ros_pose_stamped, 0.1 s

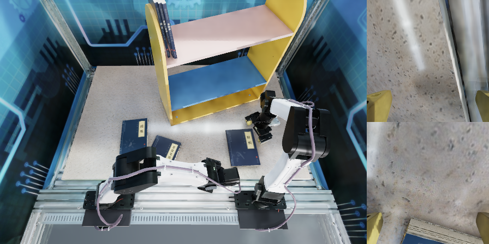R 313 -343 14, 4 2 -100, -92 -38 -4, 87. L 109 -106 15, 37 -11 -92, -88 28 -39, 79. Camera -114 0 849, 50 0 -86, 0 -100 -1
right_pose: {position: {x: 0.3134, y: -0.3433, z: 0.0141}, orientation: {x: -0.831, y: 0.556, z: -0.010, w: 0.019}}
right_gripper: {position: 0.0869}
left_pose: {position: {x: 0.1088, y: -0.1058, z: 0.0152}, orientation: {x: -0.580, y: 0.790, z: -0.158, w: 0.121}}
left_gripper: {position: 0.0791}

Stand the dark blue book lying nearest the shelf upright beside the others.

right_pose: {position: {x: 0.3019, y: -0.3417, z: 0.0124}, orientation: {x: -0.830, y: 0.557, z: 0.011, w: 0.008}}
right_gripper: {position: 0.0874}
left_pose: {position: {x: 0.1081, y: -0.1070, z: 0.0132}, orientation: {x: -0.580, y: 0.790, z: -0.158, w: 0.119}}
left_gripper: {position: 0.0795}
